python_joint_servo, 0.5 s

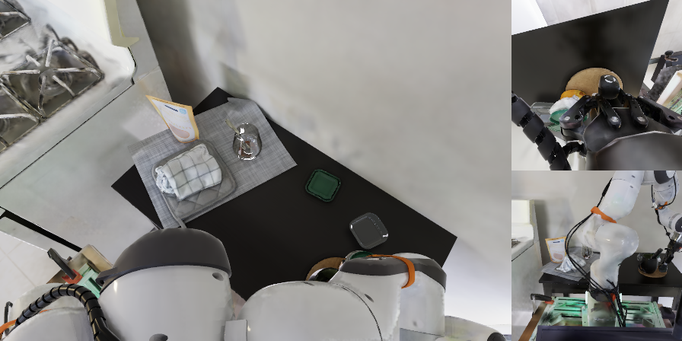R joints -39 31 -7 -110 20 122 -138, 413 -359 64, -4 36 -93, -98 18 11, 36. Camera 232 -205 912, 35 29 -89, 64 -77 -1
arm.servo_j([-0.682, 0.536, -0.126, -1.912, 0.346, 2.136, -2.407])
arm.gripper.move(0.036)

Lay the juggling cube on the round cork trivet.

arm.servo_j([-0.695, 0.543, -0.105, -1.922, 0.383, 2.182, -2.446])
arm.gripper.move(0.000)
